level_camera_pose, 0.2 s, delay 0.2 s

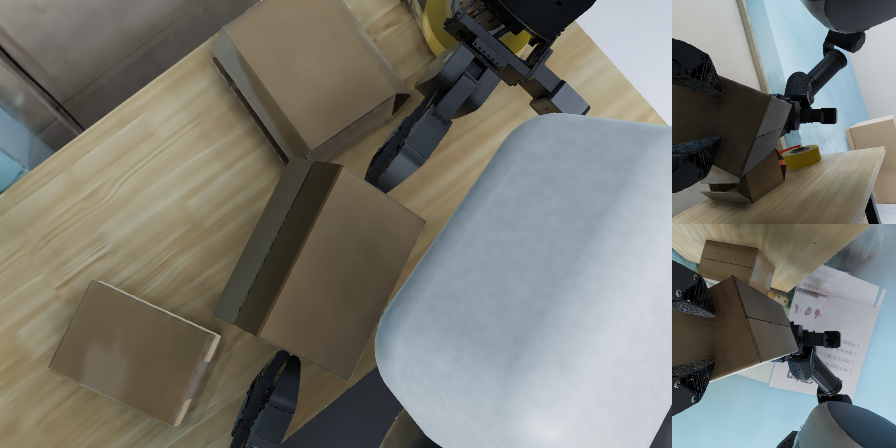R 41 871 183, -60 -4 -80, 25 -96 -13, 42. L -48 870 8, 40 -2 92, -25 96 13, 44. Camera 1048, 0 99 16, 100 0 0
R510718296440496420525404487042 L488718252540498592475596513044

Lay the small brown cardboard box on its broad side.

R509717294434494425519402492042 L487716253533496594482598510042
